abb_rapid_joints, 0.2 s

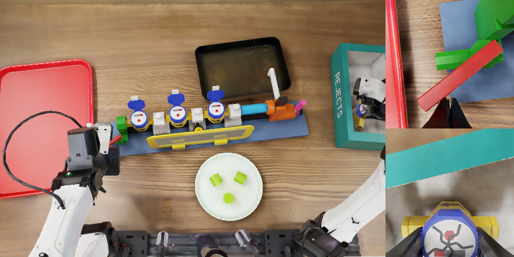R joints -37 128 103 -70 -14 -108, 356 -458 59, 8 25 -96, 95 -32 -1, 44. L joints 6 63 21 -21 2 7, 235 265 45, 47 1 -88, 1 -100 0, 3. Camera 24 35 906, 31 0 -95, -1 -100 0
T_ROB_R: MoveAbsJ [-36.7,128.1,102.9,-69.6,-13.9,-107.9], vmax, fine, tool0;
T_ROB_R: g_MoveTo 44.0;
T_ROB_L: MoveAbsJ [5.7,62.7,21.4,-21.0,2.3,6.9], vmax, fine, tool0;
T_ROB_L: g_MoveTo 2.9;

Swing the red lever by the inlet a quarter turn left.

T_ROB_R: MoveAbsJ [-36.7,128.1,101.7,-69.0,-14.4,-108.0], vmax, fine, tool0;
T_ROB_R: g_MoveTo 32.7;
T_ROB_L: MoveAbsJ [7.9,64.2,24.6,-20.4,3.6,8.8], vmax, fine, tool0;
